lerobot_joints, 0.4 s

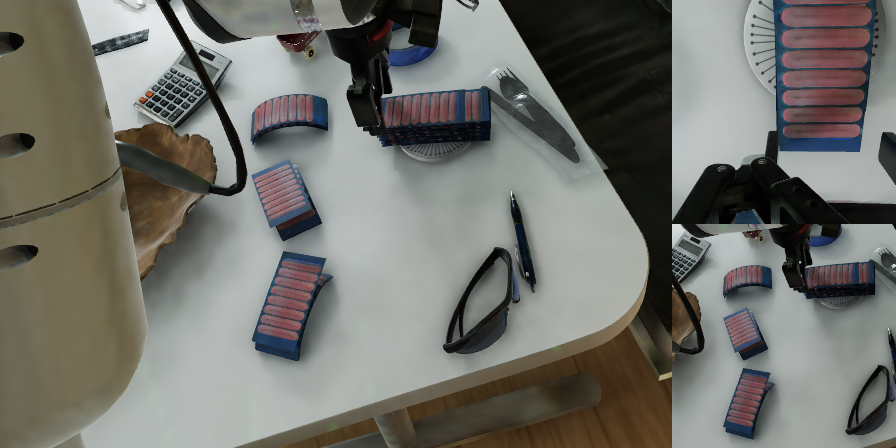R joints -6 34 8 -112 -4 146 -89, 613 17 57, -1 1 -100, -100 -4 1, 70. Camera -17 -219 717, 54 31 -78, 18 -95 -25
{"j1.pos": -5.9, "j2.pos": 33.6, "j3.pos": 7.7, "j4.pos": -112.0, "j5.pos": -3.7, "j6.pos": 146.4, "j7.pos": -89.3, "grip.pos": 79}

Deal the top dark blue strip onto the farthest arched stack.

{"j1.pos": -5.7, "j2.pos": 35.0, "j3.pos": 7.6, "j4.pos": -110.9, "j5.pos": -5.0, "j6.pos": 147.2, "j7.pos": -88.8, "grip.pos": 79}
